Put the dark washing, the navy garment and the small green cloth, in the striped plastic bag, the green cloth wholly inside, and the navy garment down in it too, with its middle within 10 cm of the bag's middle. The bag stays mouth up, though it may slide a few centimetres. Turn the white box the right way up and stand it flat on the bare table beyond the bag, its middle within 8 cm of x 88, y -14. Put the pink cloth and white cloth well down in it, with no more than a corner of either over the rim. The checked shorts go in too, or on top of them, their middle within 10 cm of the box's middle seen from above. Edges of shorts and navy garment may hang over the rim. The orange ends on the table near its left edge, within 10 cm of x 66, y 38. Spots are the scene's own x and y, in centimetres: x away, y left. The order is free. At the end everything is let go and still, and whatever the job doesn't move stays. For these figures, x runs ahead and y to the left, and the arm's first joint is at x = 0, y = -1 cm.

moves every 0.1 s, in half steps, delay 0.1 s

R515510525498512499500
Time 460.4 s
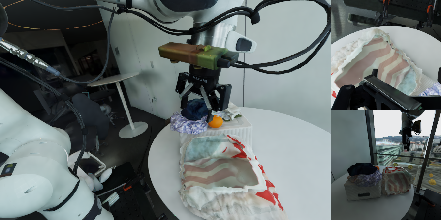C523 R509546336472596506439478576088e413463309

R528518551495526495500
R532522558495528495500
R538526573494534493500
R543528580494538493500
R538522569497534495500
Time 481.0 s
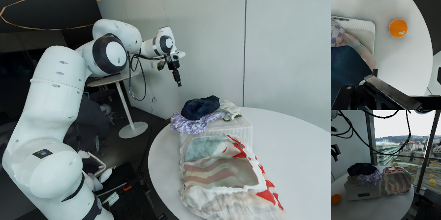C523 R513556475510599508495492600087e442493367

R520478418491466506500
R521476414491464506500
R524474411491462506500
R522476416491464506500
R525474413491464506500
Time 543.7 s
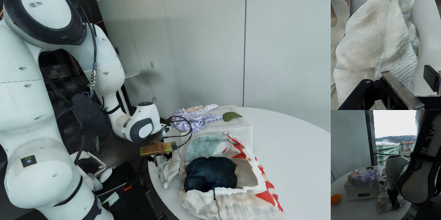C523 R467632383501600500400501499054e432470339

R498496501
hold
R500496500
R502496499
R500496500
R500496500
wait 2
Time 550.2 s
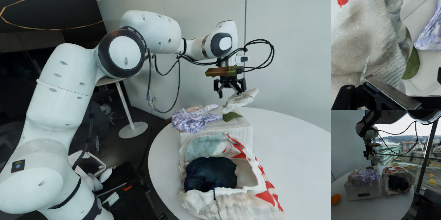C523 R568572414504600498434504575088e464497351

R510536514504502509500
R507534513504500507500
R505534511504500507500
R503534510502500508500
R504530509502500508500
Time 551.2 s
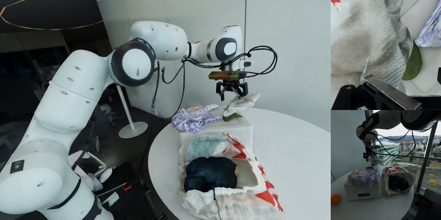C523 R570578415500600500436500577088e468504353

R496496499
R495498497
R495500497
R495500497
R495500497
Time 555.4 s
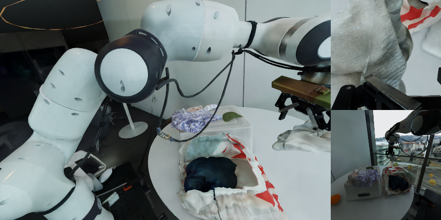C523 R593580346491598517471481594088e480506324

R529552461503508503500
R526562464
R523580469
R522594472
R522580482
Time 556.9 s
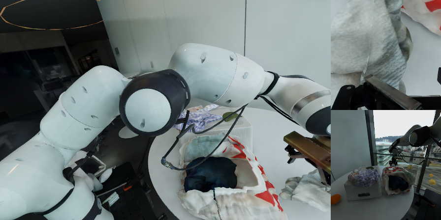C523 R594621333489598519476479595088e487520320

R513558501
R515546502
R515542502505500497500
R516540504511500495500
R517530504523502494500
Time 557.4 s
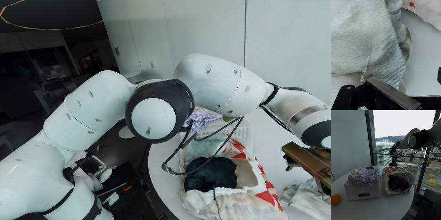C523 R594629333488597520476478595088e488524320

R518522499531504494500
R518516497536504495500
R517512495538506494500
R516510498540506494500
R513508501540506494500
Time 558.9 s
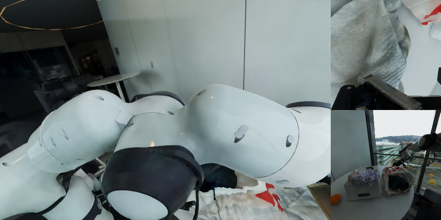C523 R597625331502565576484425564088e487531297

R506522498508500500500
R506524500
R504526501
R504526501
R504524501
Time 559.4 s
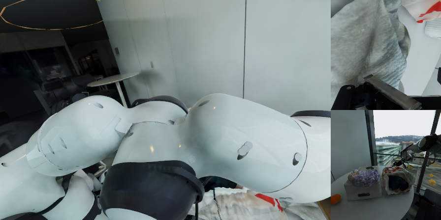C523 R597625331503561579484422560088e487533294

R504524501
R504524499
R504524499
R504524499
R504524499502500501460
R504524499502500501460
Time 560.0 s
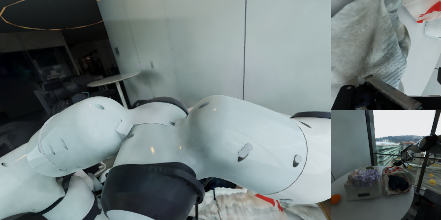C523 R597625331503560580484422560086e487534294

R504524499502500501460
R504520499500500500460
R506516498500500500460
R504510501500500500460
R502504501500500500460
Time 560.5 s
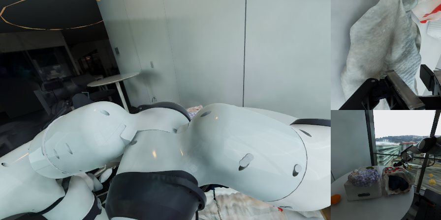C523 R597628331502560580484421559039e488537294

R502498499498500501466
R501494496498500501475
R500494494498500501476
R500494494498500501476
R498494494498502501476
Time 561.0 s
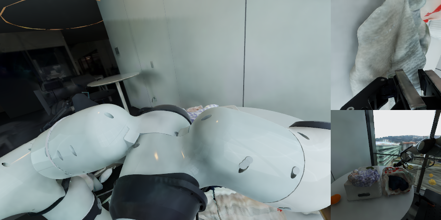C523 R598628332502560580484421559024e488539295

R499494496
R499494498
R499494498
R499494498
R498496501
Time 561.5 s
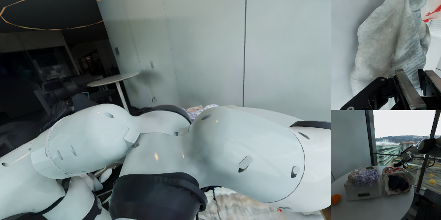C523 R598628331502560580484421559023e488538295

R498496501
R497498503
hold
hold
hold
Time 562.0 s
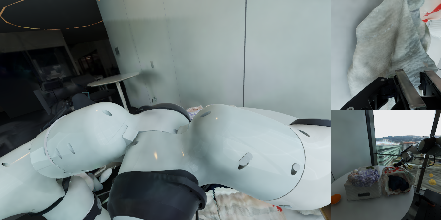C523 R597628331503560580485421560023e488537295

hold
hold
hold
hold
hold
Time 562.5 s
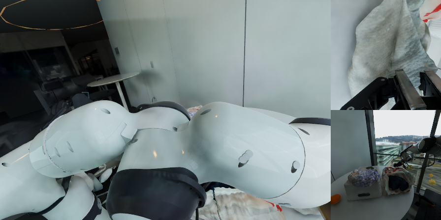C523 R597628331503560580485421560023e488537295

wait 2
R502500499502498499540
R502500499502498499540
R502500499502498499540
R502500499502498499540
R501500498502498499540
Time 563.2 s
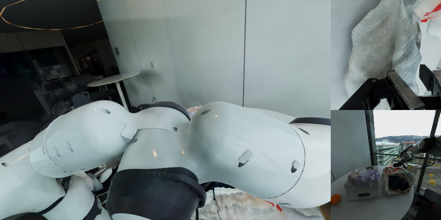C523 R598627332503560580485421560052e488537295

R499504496500500500536
R498508494500500500526
R499510496500500500517
R499506498500500500507
hold
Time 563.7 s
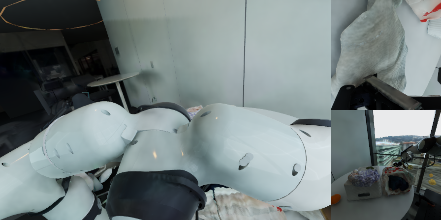C523 R597627331503560580485421559088e488537295

hold
hold
hold
hold
hold
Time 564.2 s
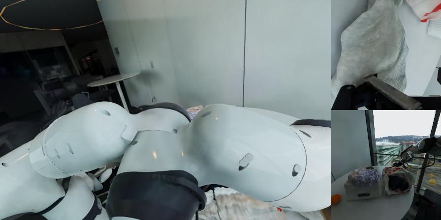C523 R597627331503560580485421559087e488537295

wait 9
R498480501492496500500
R498458501484494500500
R498440501471492501500
R497424497463492501500
R495420495453492504500
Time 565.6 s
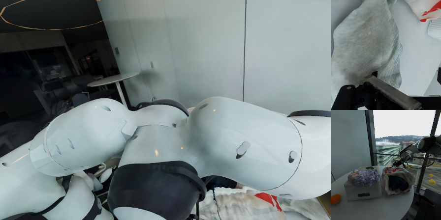C523 R599624332501564577481425563087e488535297

R490422494448494505500
R485428491446494506500
R483432490445496504500
R484434488445496504500
R483436484445496504500
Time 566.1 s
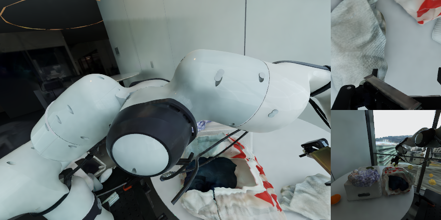C523 R600611333496584554475447581087e487523306

R483436484445496502500
R483434484447496503500
R482450486462500504500
R482466486478502504500
R485480481490504503500
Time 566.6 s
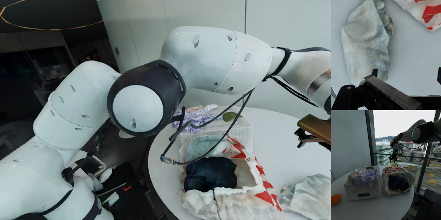C523 R600601334494596526470473592087e485516316

R483490475495506503500
R484492477497506505500
R483492484497506505500
R485490489
R486490495
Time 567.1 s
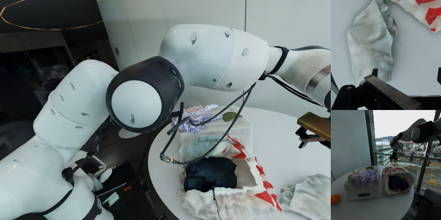C523 R599600331494597523471476593087e485515317

R490492501
R492494502
R497498503
hold
R503504503
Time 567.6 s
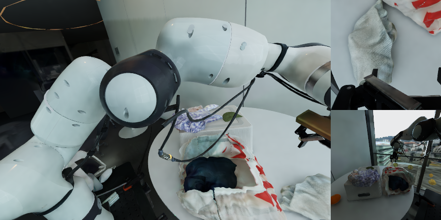C523 R598599331493597523473476593087e484512317

R503504503
R505502503
R505502503
R504502501
R506502500
R506502498
R506502498
R506502498
R506502498
R506502498
R506502498
R506502498
R495470530497494497500
R486438559495488495500
R477412587492484494500
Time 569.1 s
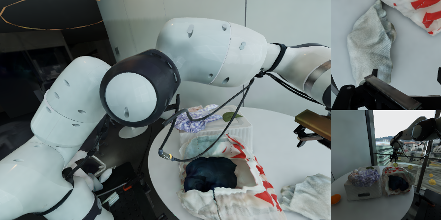C523 R598598332493597523472476593087e483512318

R465396604490482494500
R454406601491484498500
R445424589492484500500
R445446568492488502500
R444462564492488502500
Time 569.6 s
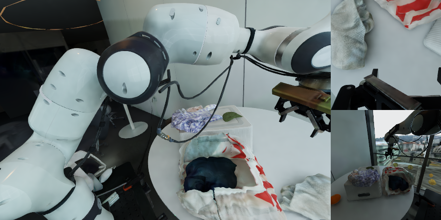C523 R596582352497598517461483590087e479505326

R443470566492488502500
R443474568494488502500
R443480575494488502500
R444484579494488502500
R448490578494488500500
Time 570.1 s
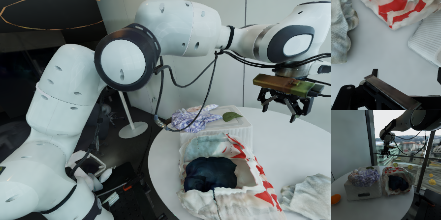C523 R590578366496599513454487588087e475501332

R448494580494488500500
R449496581493490498500
R451496581493490498500
R453496580493490498500
R453496582493488498500
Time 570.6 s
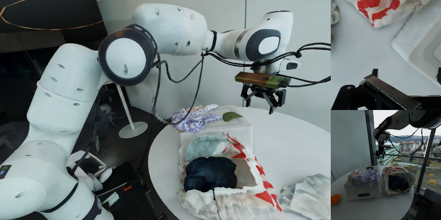C523 R583577383496600508447491584087e472499338

R455496580493488496500
R457496581493488496500
R460496583495488495500
R464498577495490495500
R475496556497492497500
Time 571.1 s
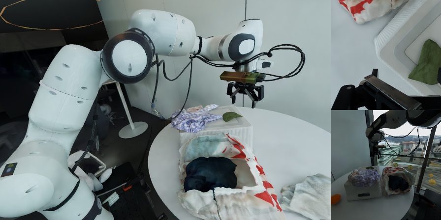C523 R576577400498600504441496580087e469499345

R481498546497494497500
R488498540497494497500
R491500537498494499500
R491500537
R492502531498496499500
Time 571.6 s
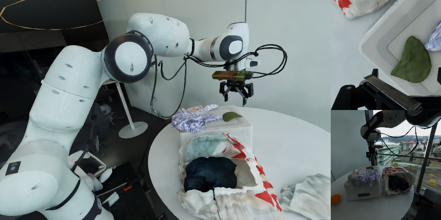C523 R572577409500600502437498578087e468500349

R492502525
R491502521
R493500520496498501500
R493500520
R490500519496496501500
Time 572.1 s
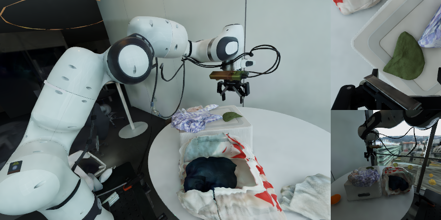C523 R571577413501600501436499577087e467501351

R491500513
R493500506
R494500502
R494500500
R494500500
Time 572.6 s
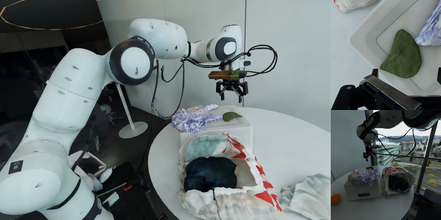C523 R571577415501600501435500576087e467502352

R494500500
R496500501
R496500501
hold
hold
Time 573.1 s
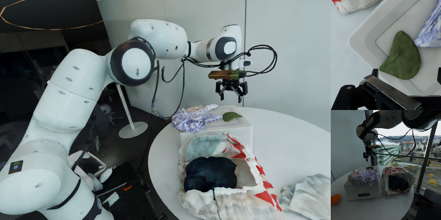C523 R570577415500600500435500576087e468503352

hold
hold
R497528503500496500500
R494558508500492500500
R492574510500488500500
R494586510501490498500
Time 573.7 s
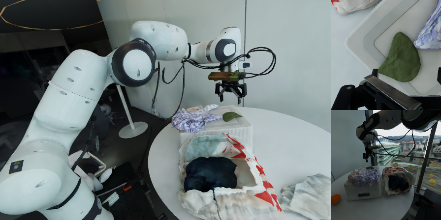C523 R569580416499600499434500575087e468504353

R498582507501492498500
R499570502503494497500
R498548501503494497500
R498536499503496497500
R498530499
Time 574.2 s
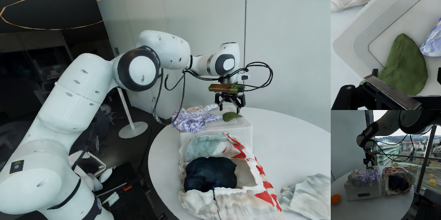C523 R569594417499600498432500574087e469507354

R498528501
R498528501
R498522501
R498520501
R498520501
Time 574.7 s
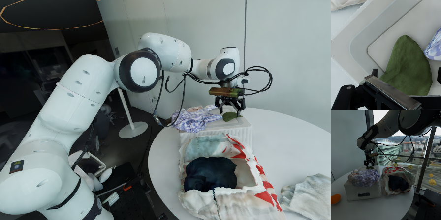C523 R569598417499600498432501574087e470508355

R498522501
R498522501
R498518501
R498512501
R498508501
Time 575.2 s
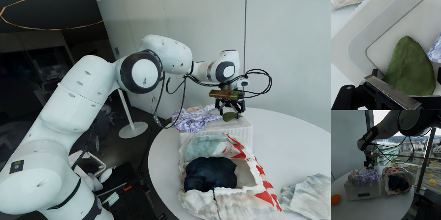C523 R569601417499600498432501574087e470509355

R498504501
R496502499
R493500498
R491498498
R491498496
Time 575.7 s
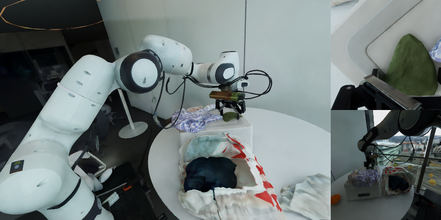C523 R570602418501600499431501573088e470509355

R493498498
R496498499
hold
hold
hold
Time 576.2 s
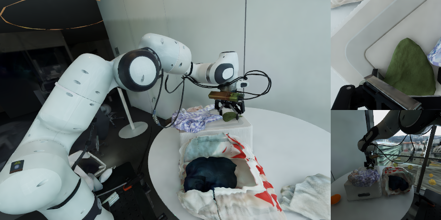C523 R568602417500600499431501572088e469507354

hold
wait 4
R501498502500500500460
R501500502500500500460
R502500501500500500460
R501506498498500501460
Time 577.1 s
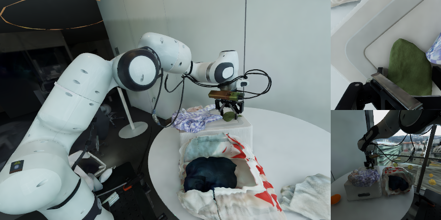C523 R568601418501600501431500572069e469507354

R500512494498500501460
R500516494498500501460
R498516494498500501460
R499516496498500501460
R499516496
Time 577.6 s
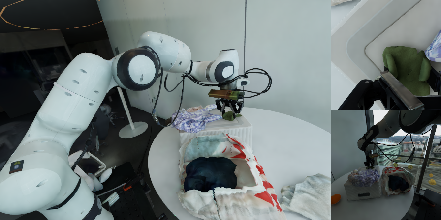C523 R569600418501600501431500573056e469506354

R499516496
R499516496
R499516496
R499516496
R499516496
R499516496
R499516496
R499516496
R499516496
R499516496
R499516496
R498484494
R498454492
R491420482
R485390473
R473370451
R462362431
